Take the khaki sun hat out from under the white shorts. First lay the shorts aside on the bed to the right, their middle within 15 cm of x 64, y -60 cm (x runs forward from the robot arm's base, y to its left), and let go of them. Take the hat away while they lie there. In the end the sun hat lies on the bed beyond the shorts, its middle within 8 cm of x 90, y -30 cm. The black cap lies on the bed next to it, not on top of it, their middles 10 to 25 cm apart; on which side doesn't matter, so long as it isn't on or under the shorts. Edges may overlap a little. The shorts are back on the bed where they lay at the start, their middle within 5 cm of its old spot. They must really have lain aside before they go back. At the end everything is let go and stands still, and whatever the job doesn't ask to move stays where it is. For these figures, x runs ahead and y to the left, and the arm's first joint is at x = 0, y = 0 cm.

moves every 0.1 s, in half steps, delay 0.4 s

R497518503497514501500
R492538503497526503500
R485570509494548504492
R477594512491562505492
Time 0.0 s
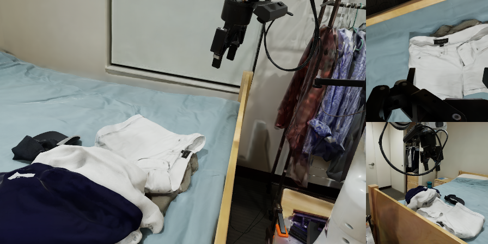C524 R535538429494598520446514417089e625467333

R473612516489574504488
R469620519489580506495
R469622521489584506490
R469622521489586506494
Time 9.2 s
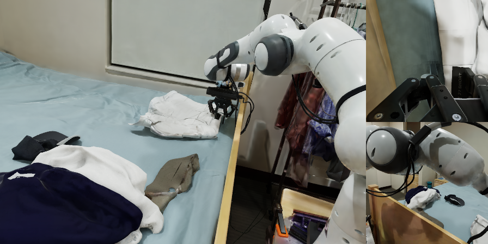C524 R561624534501600502407501537037e580522420

hold
hold
hold
hold
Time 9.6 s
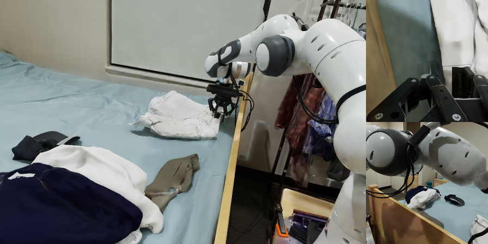C524 R561623534500600499408500538037e581522421

hold
hold
hold
R502466496
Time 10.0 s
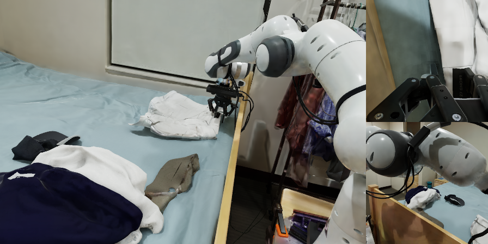C524 R561623534500600499408500539037e581522421

R501434494
R497394472
R494360451
R484380409
R480414373497498497500
R476456334496496494500
R474482315498496495500
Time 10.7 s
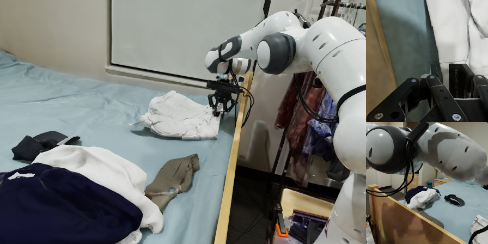C524 R559613535498600501408498539037e581517418

R472494294500496496506
R472494284500496496506
R474490275502496496507
R475486274
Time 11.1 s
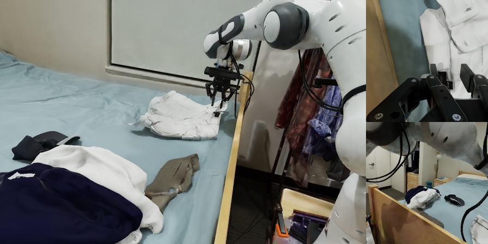C524 R553602524498600500407498538037e579502411

R474486275
R475486278503496499500
R473486282
R472486285504496502500
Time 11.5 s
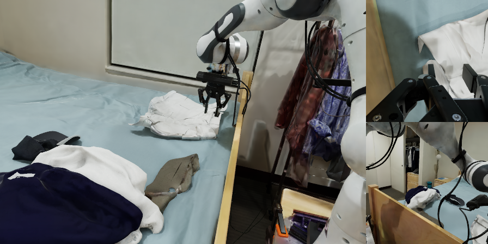C524 R543603498500600498407500536044e577486396

R470488289504496502506
R469488291505496502506
R470488294505496502507
R470490298505494502500
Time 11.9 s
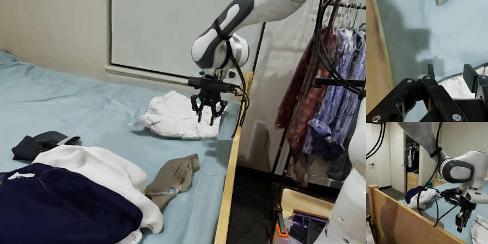C524 R535602470501600498406502534045e579474380

R472490308505496502500
R476490320505496502500
R486492356505496502500
R495494388
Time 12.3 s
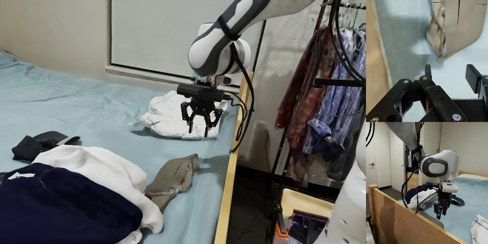C524 R526601441501600498405502532052e585468366

R510498434
R517500466
R520504485
R519504491
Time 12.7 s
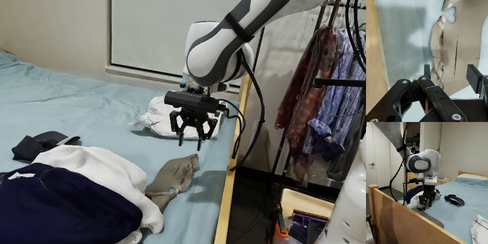C524 R519599417501600498405502530053e590464355

R519506493
R517504492
R516504494
R513500495
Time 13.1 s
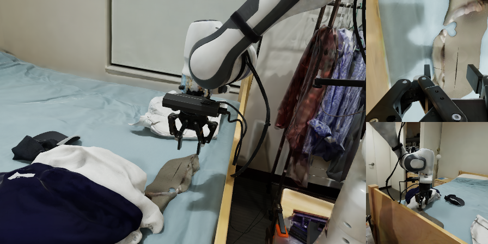C524 R518598411501600499405501530053e593464352

R507498499
hold
hold
hold
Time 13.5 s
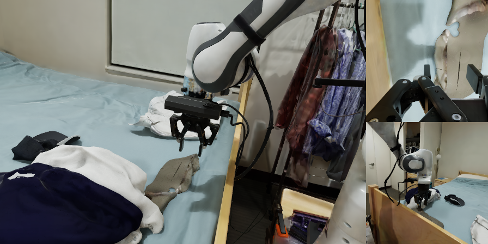C524 R520599411500600500404500530053e594463351

R496502500
R496502500
R496502500
hold
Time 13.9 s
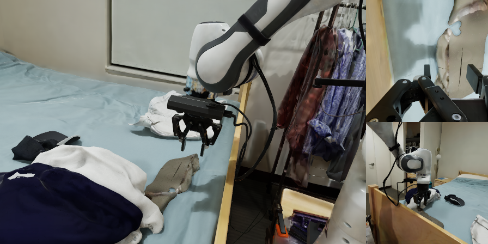C524 R521599411500600501405500530053e595463350

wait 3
R496536505
R494570508
R495614511
R498646510
R499642506
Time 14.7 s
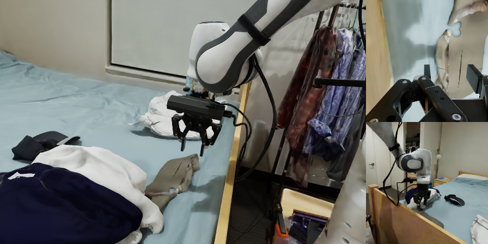C524 R520599410500600501404499530053e594463351

R498624504
R497594503
R493568506
R490538507500500500460
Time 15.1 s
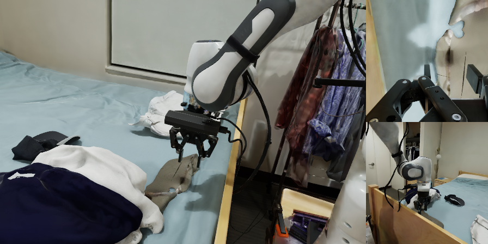C524 R520612412499600501405499530053e586466358

R490518507499500502460
R492506507499500502460
R498504504498500499460
R504506502498500499468
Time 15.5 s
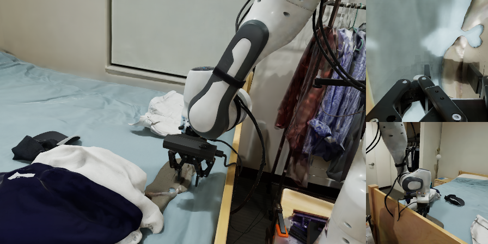C524 R521627411501600500405500530052e575471366

R504506500498500499477
R505506498498500499486
R503506499498500499491
R503506499498500499491
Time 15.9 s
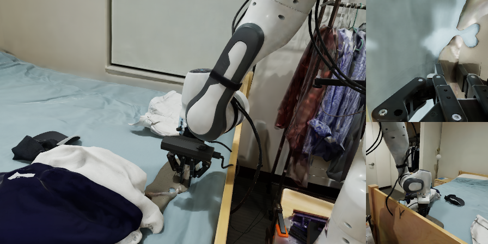C524 R519627412500600501404499530019e573472367

R503504499498500499491
R503504499
hold
hold
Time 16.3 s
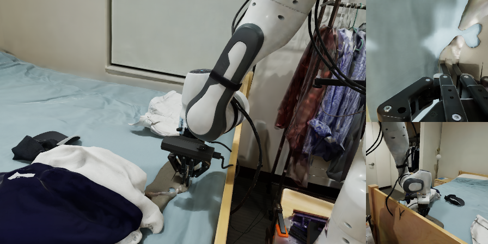C524 R519628412500600501405500530009e573472368

hold
hold
hold
hold
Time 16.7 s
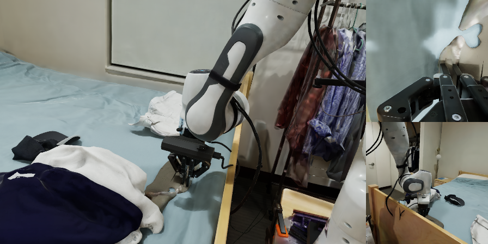C524 R519628412500600500405500530009e573472368

hold
R496472509
R489444519
R479404532
R471366546
R460336561
R454320569
R446316581
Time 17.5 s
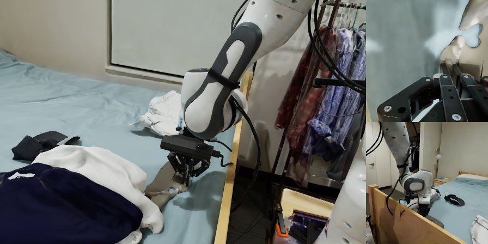C524 R519627413501600499405502530009e574471367

R440320589
R423344603508508510491
R409366615514516517491
R390402624520528524491
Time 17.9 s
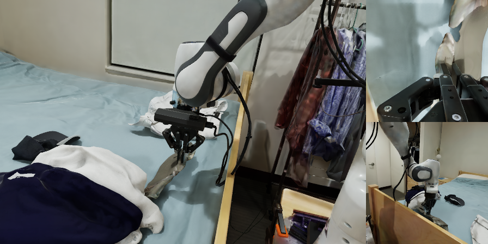C524 R513609421501600499405502530009e579468363

R376432629524538530491
R362454635526544536491
R354464640528546539491
R353466642528548539491
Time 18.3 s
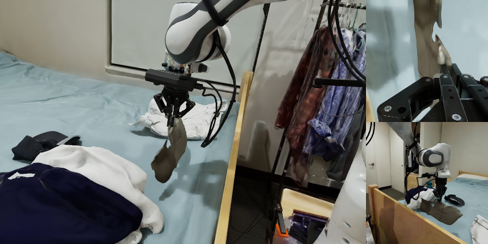C524 R502588436496600503406495533009e582468363

R348462642530548540491
R343462640530546540492
R339466638532544541492
R334480634532536541491
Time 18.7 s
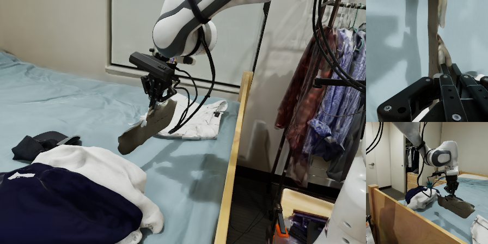C524 R482583457480596519418473551009e573473370

R332494630533528543491
R329508627534520542491
R328516624534518542491
R335512614530516540491
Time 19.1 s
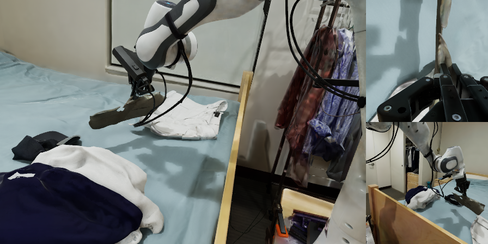C524 R463583476469588536438452562009e560484378

R339506605530514540491
R357504589526510536491
R372504576522508534491
R401514554515506524491
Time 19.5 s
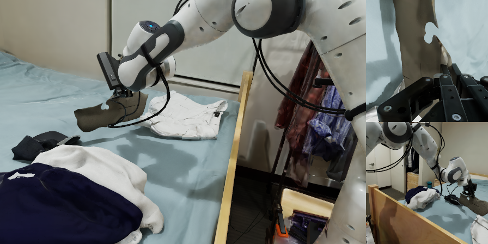C524 R445590490461578549451437560009e547500384

R424522536510504518491
R452526514500502509491
R472524498494502504491
R492534474486504498491
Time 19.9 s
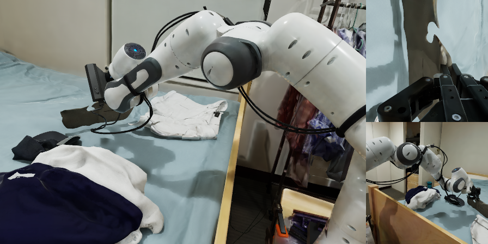C524 R430600501455568558461427556009e538524390

R503540455481504494491
R503532455481502494492
R504530456481502494492
R497532468485502495492
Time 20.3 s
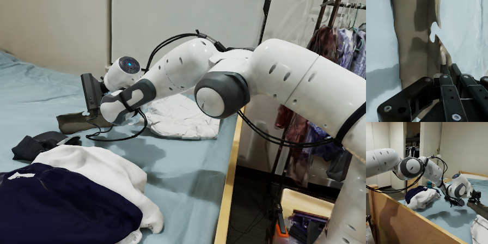C524 R426609503455567559462426556009e536538392

R492534479486502496491
R487530490489502500491
R481524503493500501492
R479502508496500505524
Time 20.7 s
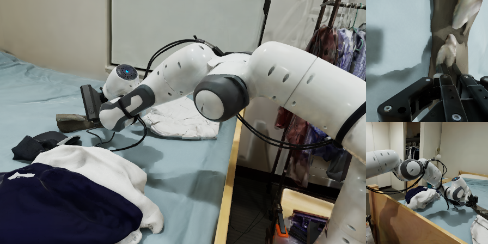C524 R428621498459574553459433562009e536541392

R481488509498500505524
R484488506498500505523
R488492501497500503514
R490494498497500503506
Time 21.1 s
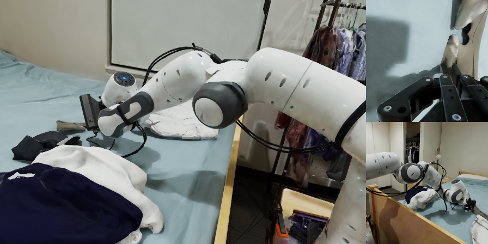C524 R429629496463578550457438565009e536545392

R491496496
R491496496
R491496496
R491496496
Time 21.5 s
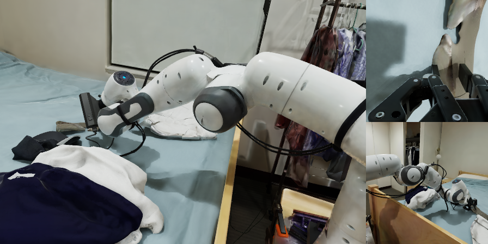C524 R428628497461577550457437564033e537547393

R491496496
R491496496
R491496496
R491496496
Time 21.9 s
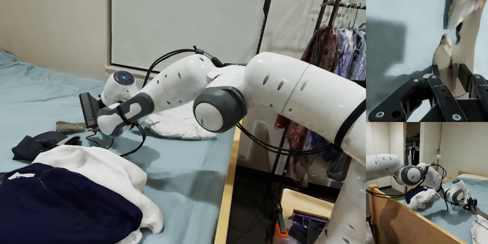C524 R428628497462577550457437564032e536547393

R491496496
R491496496
R491496496
R491496496
R491496496
R491496496
R491496496
R491496496
R491496496
R491496496
R491496496
R491496496
R495484491
R499472487
R508446477
R519418467
R526382442495500502509
R529350421493500501509
R516348378485482489512
R508358341477466474500
R499382313472456465509
R492396303469450462505
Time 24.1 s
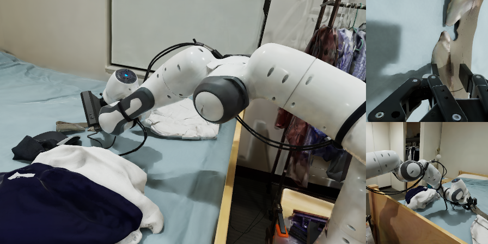C524 R430622495461577550457436564042e536536390

R490408313473450464508
R489416329476452465500
R495426366484460473505
R497434400488468479500
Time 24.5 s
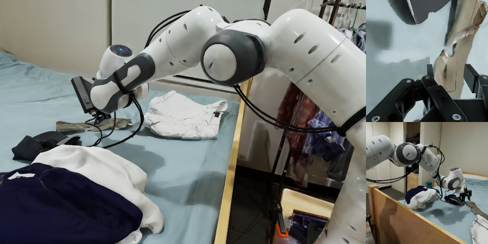C524 R428611477464586537441449562048e537519385

R499444443495480487500
R502450477501490494500
R502454495503496497500
R501454498
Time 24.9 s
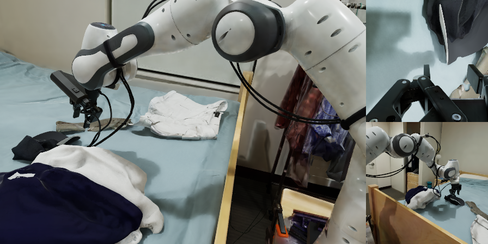C524 R425604453473595516421469552055e539509381

R500454500
R500452500
R499456497
R502466496
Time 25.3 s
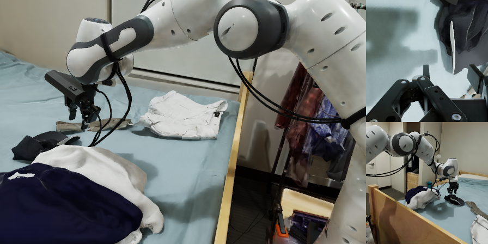C524 R425604448476596512416473548055e539508380

R502482496
R503498497
R503508497
R503512499
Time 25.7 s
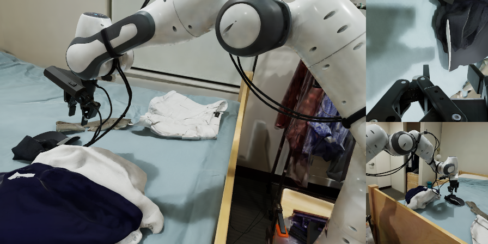C524 R425599448476596514416473546055e539506380

R503508499
R499504502
hold
R497500503
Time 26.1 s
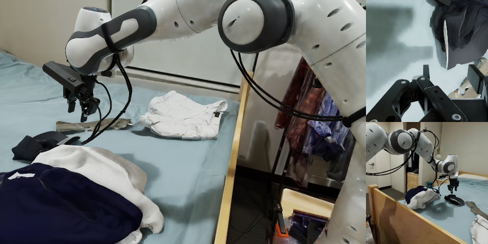C524 R425597447477596514416473547055e540505379

R497500503
R497500503
R497500503
R482530510504492506500
R468562517507486510500
R454606525508480512500
R442638531509476513500
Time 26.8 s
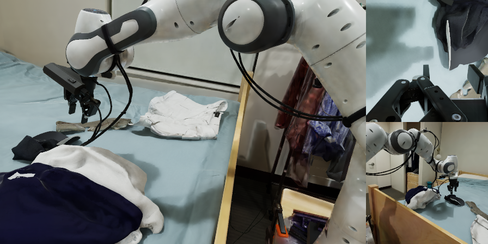C524 R425598447477596513416473547055e540506380

R441634533508482510500
R444614532506488507500
R450580528505492504500
R452554524503492503500
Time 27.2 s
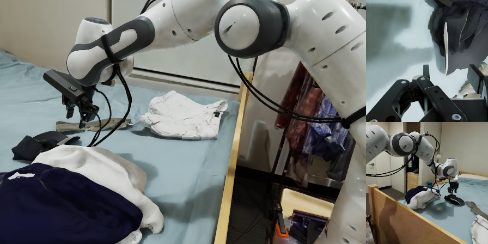C524 R422605448472595515415469543055e538510381

R461528520503494503460
R472514514501494503460
R481506509502494501460
R487502505500494500460
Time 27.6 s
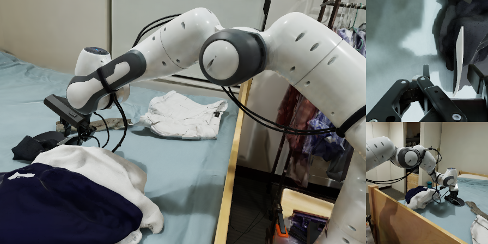C524 R418623451470594515414466539055e534523384

R490502502501494498466
R493504501501494498475
R493504501501496498484
R493502501500496500493
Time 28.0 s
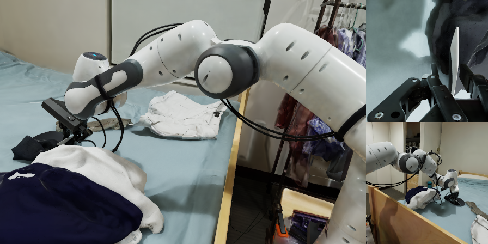C524 R415625453468593516415464538031e533529385

R493498501500498500495
R496496500499500502495
R498498499499500502495
hold
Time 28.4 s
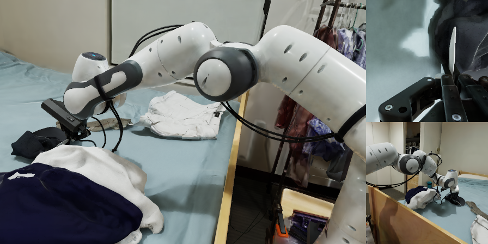C524 R414626453468594516414465536006e533531385

hold
hold
hold
hold
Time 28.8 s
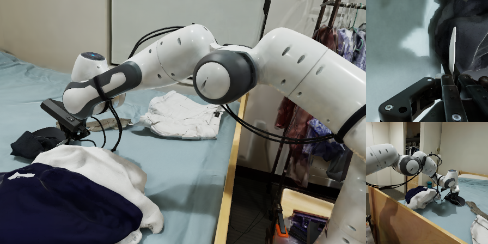C524 R414626453468593516413464535006e533532385

hold
hold
hold
R515484507
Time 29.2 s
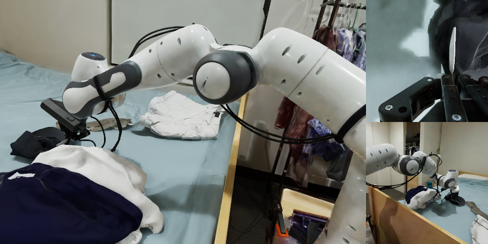C524 R414626453468593515414464536006e533532385

R529470513
R554466522499508497495
R575466527498514495495
R577480524496514494495
R571496517496512494495
R555514505498510495495
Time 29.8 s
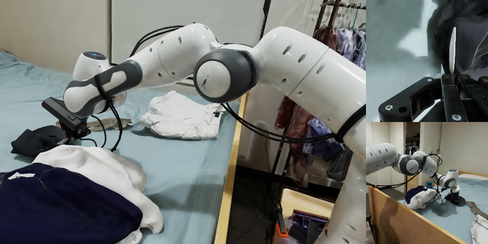C524 R414624455467593516414463536006e533531386

R540528498499506497495
R527524494
R520514496
R514502498501504498535
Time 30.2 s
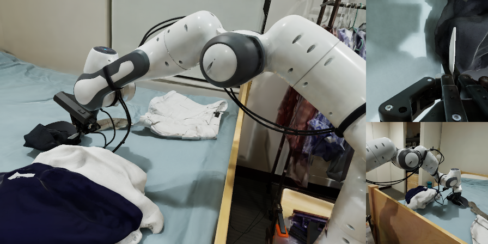C524 R422622460469594516415465540006e536524387

R512498499501502498535
R512498499501502498533
R510498498501502498524
R507498499501502498516
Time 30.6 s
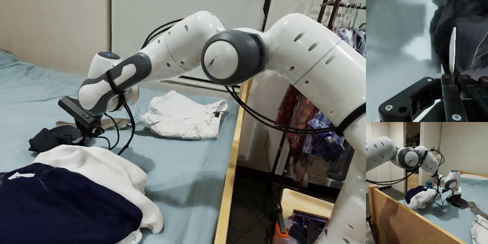C524 R425625459469594516416465541007e537523387

R503498499501502498507
hold
hold
R496502498
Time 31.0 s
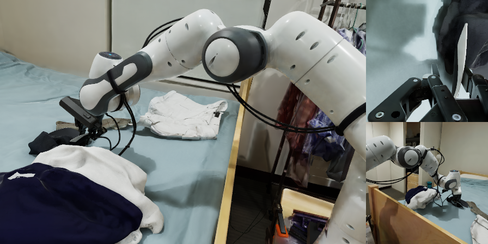C524 R426625459470594516416466541037e537522387

hold
hold
hold
hold
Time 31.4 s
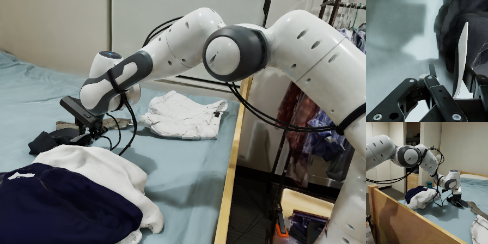C524 R427625459470594517416466542041e537521387

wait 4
R507472499
R514444498
R528394497
R545354492
R585350505495498496500
R622360517493498492500
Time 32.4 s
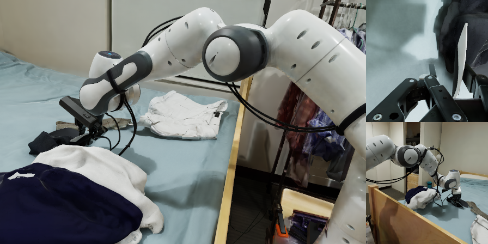C524 R426624459470594517416466542041e537520387

R657408542492496490500
R676454557491494487500
R679486565491492487500
R675502565490492489500
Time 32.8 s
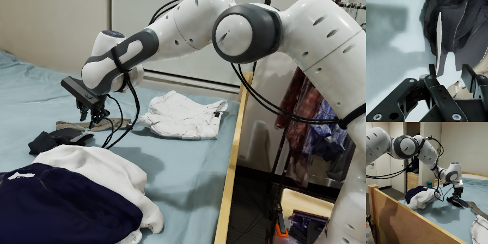C524 R430606462470593519417464543041e541509385

R665504563489492491500
R660500563489492491500
R656494563488492492505
R652492566490490493505
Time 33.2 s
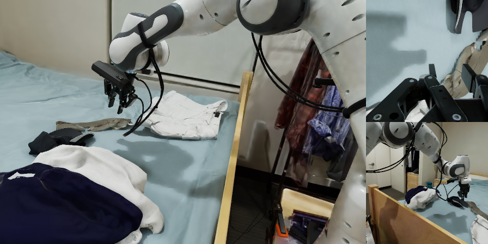C524 R454597474476596517415471544041e552497387

R650490567490490493506
R649492569490490493500
R646492570490492493500
R644492576490492493500
